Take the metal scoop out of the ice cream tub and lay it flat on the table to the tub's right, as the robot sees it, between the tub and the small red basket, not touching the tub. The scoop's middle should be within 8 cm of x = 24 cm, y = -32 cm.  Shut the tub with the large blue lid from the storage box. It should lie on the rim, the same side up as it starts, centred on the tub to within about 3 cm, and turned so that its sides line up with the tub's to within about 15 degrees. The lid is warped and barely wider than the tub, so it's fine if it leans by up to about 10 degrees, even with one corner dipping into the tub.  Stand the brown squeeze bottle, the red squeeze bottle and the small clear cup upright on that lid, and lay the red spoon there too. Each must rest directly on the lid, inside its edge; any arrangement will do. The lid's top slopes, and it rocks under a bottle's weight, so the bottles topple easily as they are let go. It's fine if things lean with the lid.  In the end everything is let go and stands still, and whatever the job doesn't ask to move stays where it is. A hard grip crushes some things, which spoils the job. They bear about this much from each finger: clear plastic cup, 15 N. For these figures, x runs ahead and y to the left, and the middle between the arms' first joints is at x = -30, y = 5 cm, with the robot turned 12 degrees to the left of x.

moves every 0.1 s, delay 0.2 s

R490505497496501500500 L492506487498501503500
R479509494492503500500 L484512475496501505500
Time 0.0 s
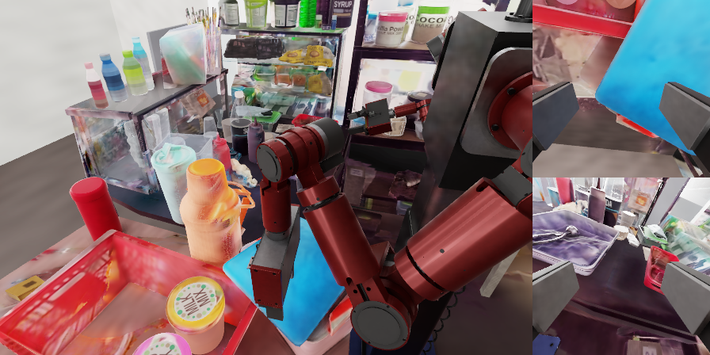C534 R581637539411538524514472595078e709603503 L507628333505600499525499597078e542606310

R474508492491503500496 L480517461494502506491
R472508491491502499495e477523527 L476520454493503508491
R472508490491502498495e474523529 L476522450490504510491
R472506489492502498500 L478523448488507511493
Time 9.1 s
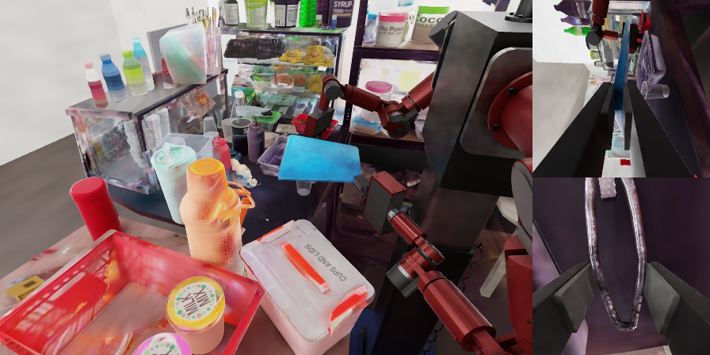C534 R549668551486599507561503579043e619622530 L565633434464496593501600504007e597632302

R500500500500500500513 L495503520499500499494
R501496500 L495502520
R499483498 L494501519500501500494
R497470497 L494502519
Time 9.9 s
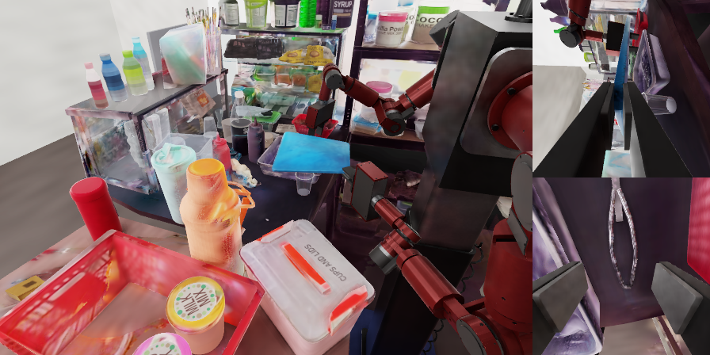C534 R549654549488599507561502579061e614619530 L560636451465499594502600501007e593633318

R493471484502492505500 L494502520
R493478484502487507500 L495502520499500499494
R495481483502485507500 L495502519
R494481482503485507500 L494501519500501500494
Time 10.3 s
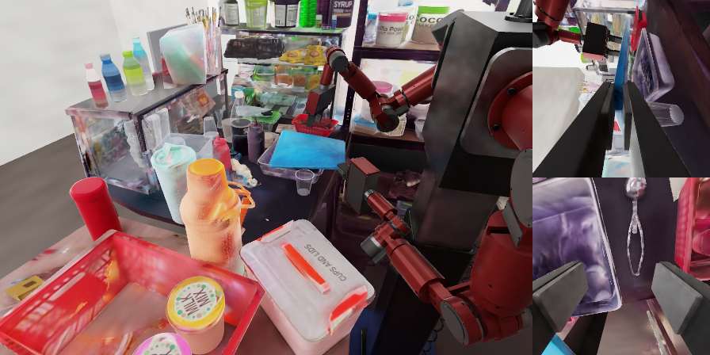C534 R546638543482598507553503585061e607615529 L558638459466501594503600500007e589632326

R494482480503485507500 L495502520
R494482478503485507500e502498507 L495502520499501500495
R495482477503485507500e501497511 L495502520
R495482480503486507500 L494502520
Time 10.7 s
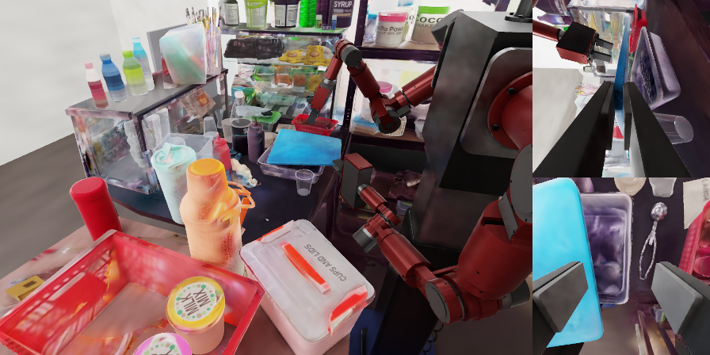C534 R543630534470595505531505595061e607615528 L556639468467502594503600499007e584629335

R494482479503486507500 L495502520499501500495
R494482477503485507500 L495501520
R495483478503486506500e497493513 L495501519499500499495
R495484481502488505500e498491518 L496501518
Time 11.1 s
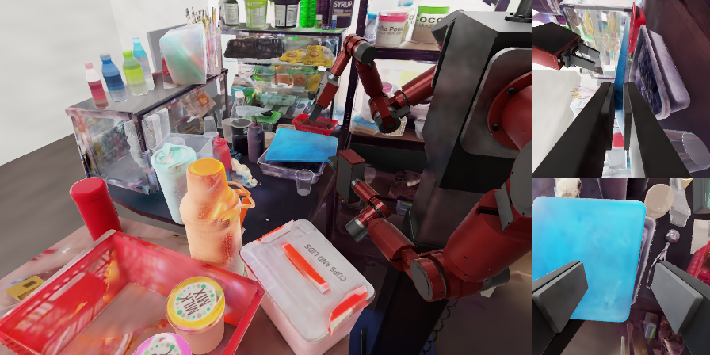C534 R541622525459591501509502600061e606613530 L554641476468504595504600497007e580626343

R498492493502494503500 L498500510
R499498499 L499499503
hold
hold
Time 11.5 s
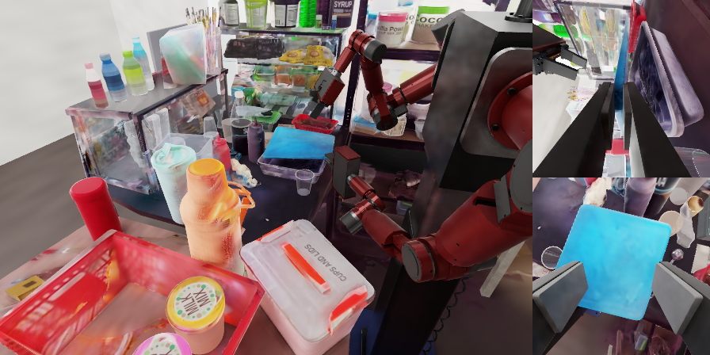C534 R539617518453588498495500600061e605611534 L552642481468505595504600496007e577622350

hold
L497504502498501499495
L493509504495501497495
L493508504496500497495
L496507503497500498495
L498506502
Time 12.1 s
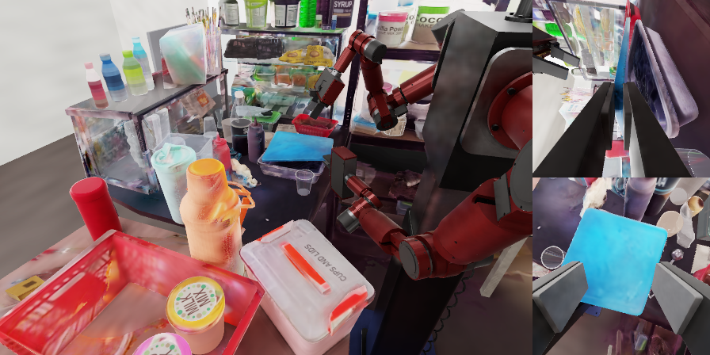C534 R539617518453588498495500600061e605611534 L551644482469510595507599492007e576621350

L499503501
L499502500500500500514
hold
L500501500499500500528
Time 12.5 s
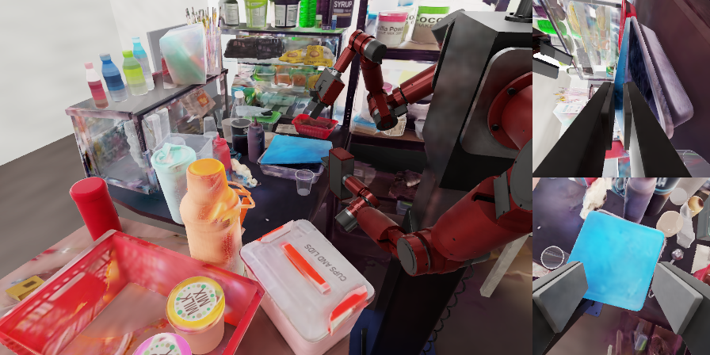C534 R539617518453588498495500600061e605611534 L550646483469512594509599490010e575620352

L500501500499500500522
L500500500500500500507
hold
hold
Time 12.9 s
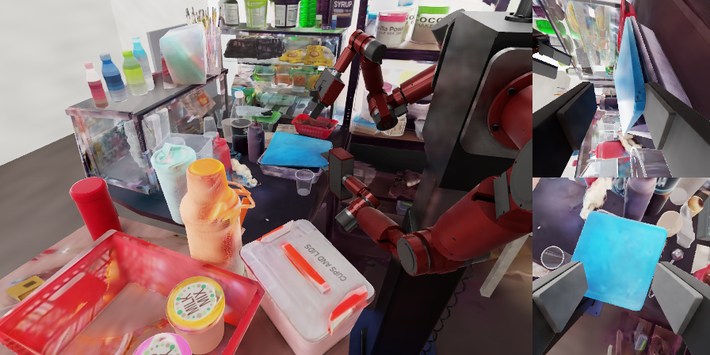C534 R539617518453588498495500600061e605611534 L550647483469513594509599489043e576620351

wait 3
R498506486499495502500 L505498485
R495511472498491504500 L509496470
R494518457496486505490 L513495456502499500500
R493522445496482506490e519510504 L516494447
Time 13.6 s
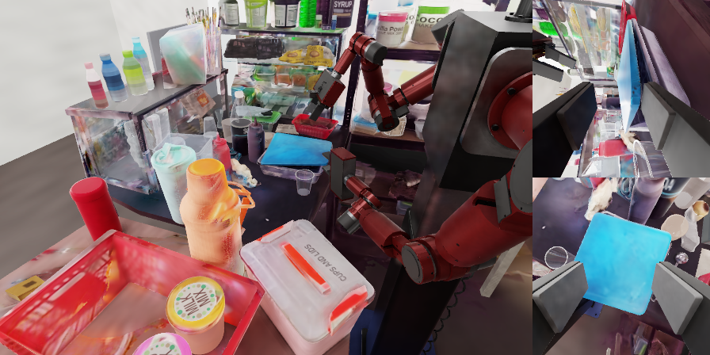C534 R538618514451587494490500599061e607613533 L551645479470513594508599489043e579624346

R493524442496482507490e518507509 L518494441502498500500
R493525445496482507493 L518490438504497500500
R494525445496482506491 L520492438503498501500
R494524443496482506492e507503500 L519491437503498501500
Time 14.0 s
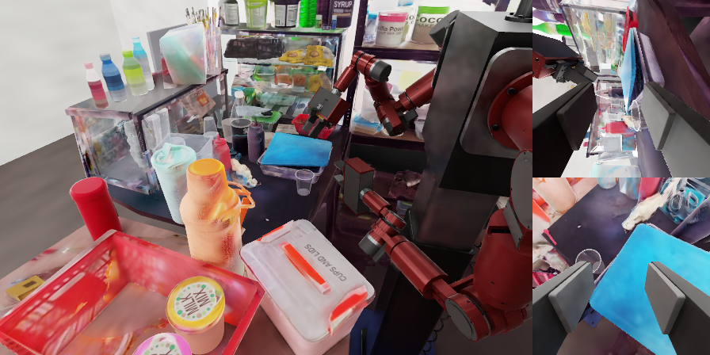C534 R534627490445580475463504593047e614617533 L557641456467508594507600494043e594632324

R494525443496482507491e498492516 L518493437503498501500
R493526447497482507493 L518495437503498501500
R492526451498484506495 L515495437
R492525452499488505500e477483503 L512495436500500500500
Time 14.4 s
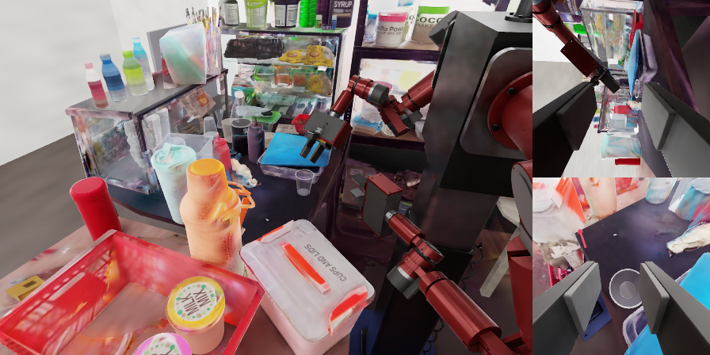C534 R531635466446572455441506581035e616618534 L564636433463502593505600499043e601632301

R492525453499490504500 L509498435
R492524452499490504500 L507500435500500500500
R493524450498490504500e474486479 L504500449
R493523450498490504500 L504502462
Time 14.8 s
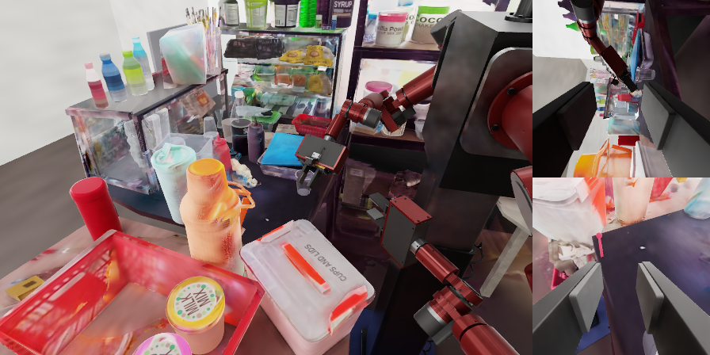C534 R528647441452565441424503565031e607611533 L569632402461499592504600503043e597620272

R494518461499493503500 L502501481
R495514471500495502500 L502502496
R498507484500497501500e488490490
R499501497
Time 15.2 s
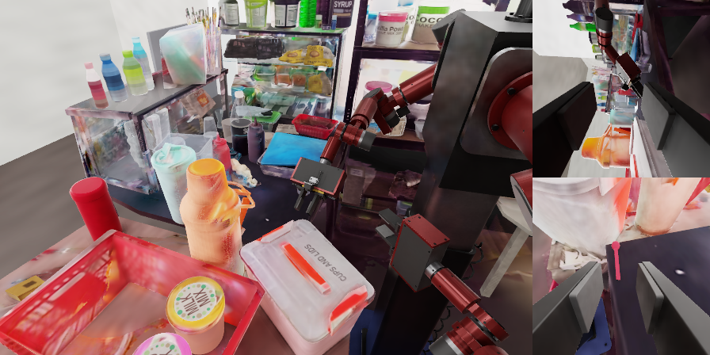C534 R525656422457561433417501555031e598607524 L570632389461499592504600502043e591610261

hold
hold
hold
hold
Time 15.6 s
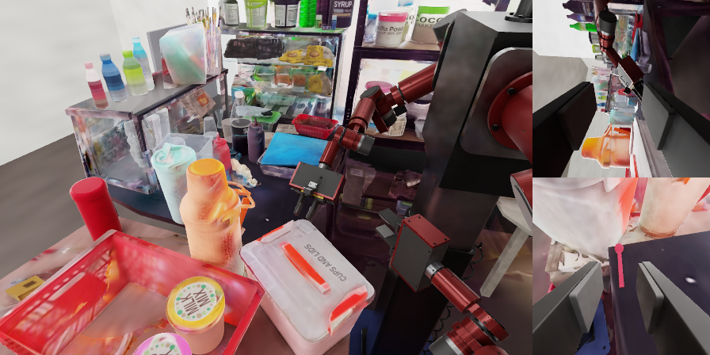C534 R525657420457560433416500554031e596604522 L570632389461499592504600502043e591610261

R496508494
R493516488
R494517488501499500494
R495516491501499500494e490490486
R496512495500500501494
R498510498500500501495
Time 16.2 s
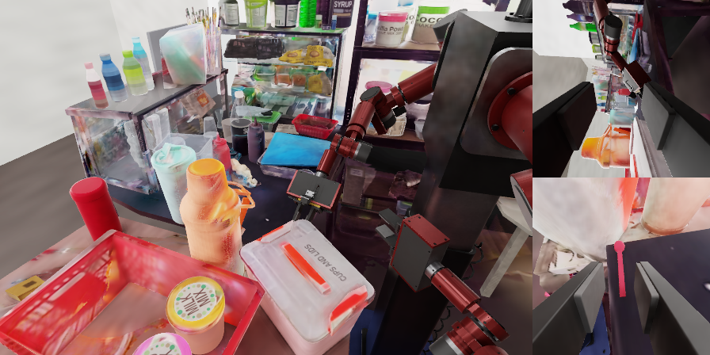C534 R522663416458560432416501554027e594603516 L570632389461499592505600503043e591610261

R500508498e494493496
R500505499e493491498
R499504502
R499502501
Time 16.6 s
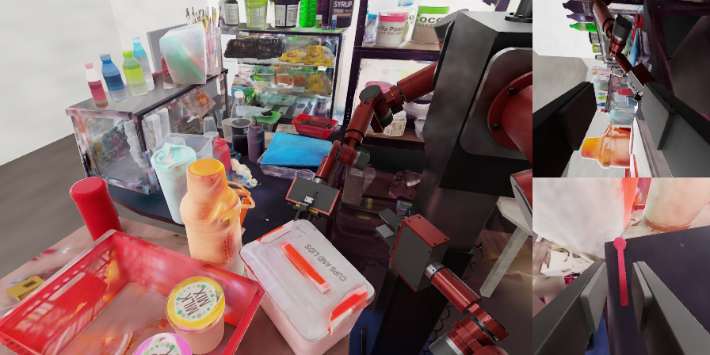C534 R522667414457560432416501554022e592601513 L570632389461499592505600503043e591610261

R499501500500500500494
R500500500500500500494
R500500500500500500490
R500500500500500500490
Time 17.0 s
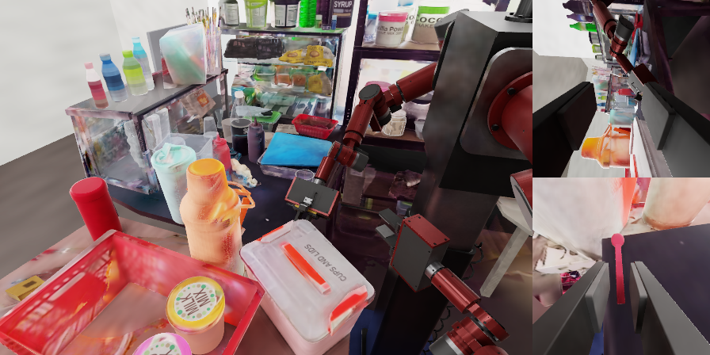C534 R521668415457560432415500553018e591600513 L570632389462499592505600503043e591610261

R500500500501500500494
R500500500500500500495
R500500500500500500495
hold
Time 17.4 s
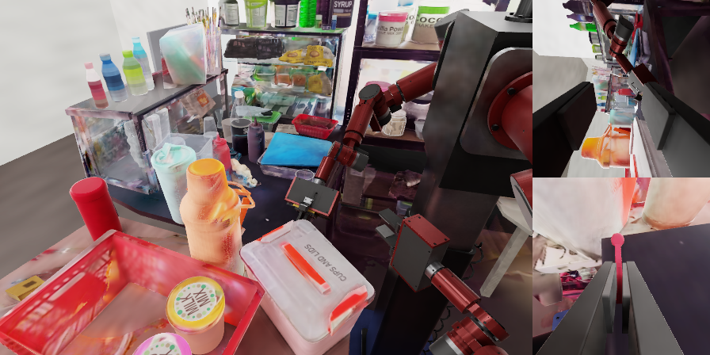C534 R521668415457560432415500553005e591600512 L570632389461499592505600503043e591610261

hold
R500500500500500500504
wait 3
R501486506
R502473513
R500464521
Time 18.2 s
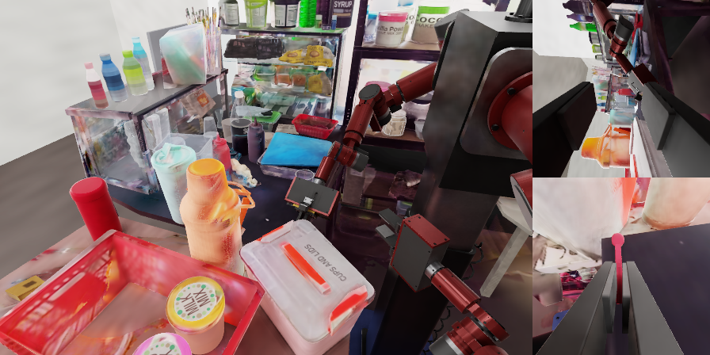C534 R522667415457560433415500553005e591599514 L570632389462499592505600503043e591610261

R501459526
R502463535500505500500e503489541
R504470542501510499504e514501539
R507480548501514498500
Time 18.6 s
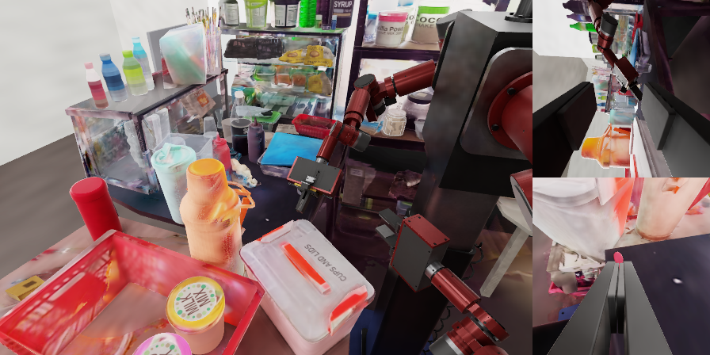C534 R523652424457561433416500555000e590595528 L570632389462499592505600503043e591610261

R509486552501516498500
R500500500500500500500
R500500500500500500500
R503495514501505500500
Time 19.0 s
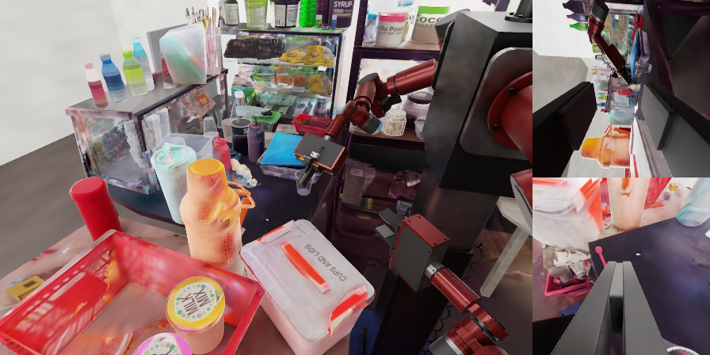C534 R525644441448563442426500567000e598598542 L570632389462499592505600503043e591610261

R502499506
hold
hold
hold
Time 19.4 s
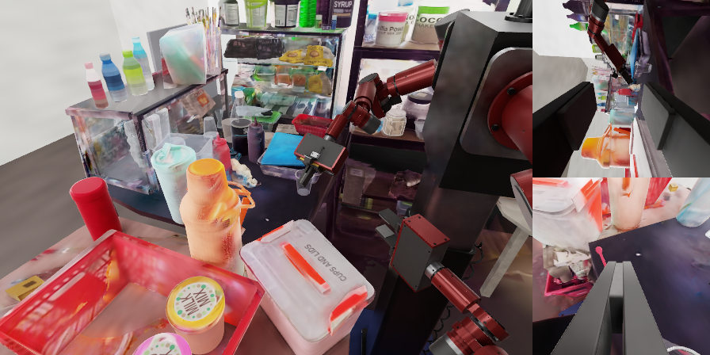C534 R525644443446563444428500569000e597598541 L570632389462499592505600503043e591610261

R497508488500497500524
R495516475499494500524
R494522463500491500519
R494527455500488501509
R494521462500490501508e484494466
R495516472500493500505
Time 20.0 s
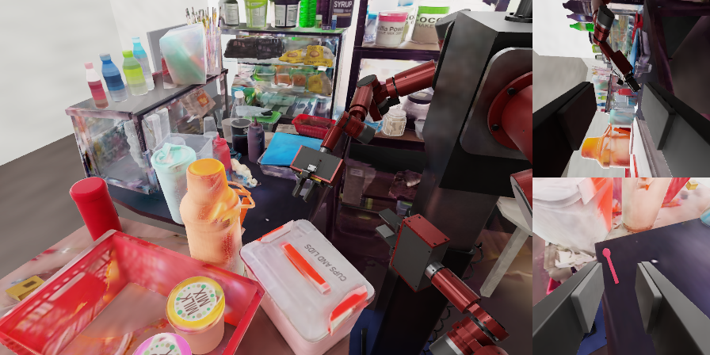C534 R524652431453562438420501561031e593598533 L570632389462499592505600503043e591610261

R498508484500497500500
R499501497
hold
hold
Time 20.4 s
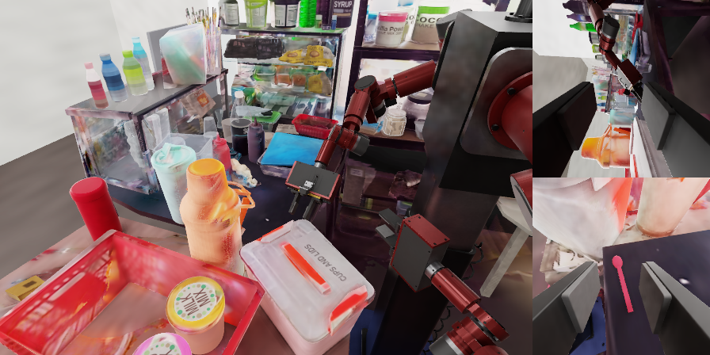C534 R522657421458562434416500554037e589595522 L570632389462499592505600503043e591610261

hold
R496508493500500500494
R491516486499500500494
R492518486500499501492
R494518489501499501493
